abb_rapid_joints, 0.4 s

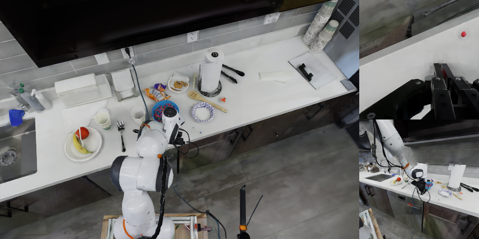R joints -2 14 -9 -131 5 147 -10, 525 -107 14, 1 0 -100, 10 99 0, 6. Camera -52 -147 1360, 47 -1 -88, -1 -100 0
MoveAbsJ [-2.1,14.3,-9.2,-131.0,4.7,146.9,-9.6], vmax, fine, tool0;
g_MoveTo 6.0;

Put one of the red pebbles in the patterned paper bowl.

MoveAbsJ [-5.4,16.1,-10.0,-120.2,4.7,137.9,-13.0], vmax, fine, tool0;
g_MoveTo 0.4;
